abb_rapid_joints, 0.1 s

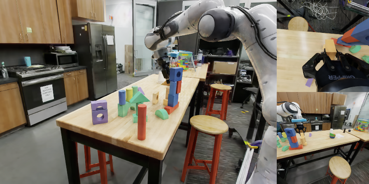R joints -17 32 -11 -74 -8 95 -45, 573 -334 160, -31 -13 -94, -33 94 -2, 38. Camera 88 582 399, 60 -74 -30, -77 -63 1
MoveAbsJ [-16.8,32.5,-11.2,-74.3,-8.0,94.8,-44.7], vmax, fine, tool0;
g_MoveTo 37.9;

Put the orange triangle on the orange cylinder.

MoveAbsJ [-16.9,32.7,-11.1,-74.9,-7.8,95.0,-44.7], vmax, fine, tool0;
g_MoveTo 0.0;
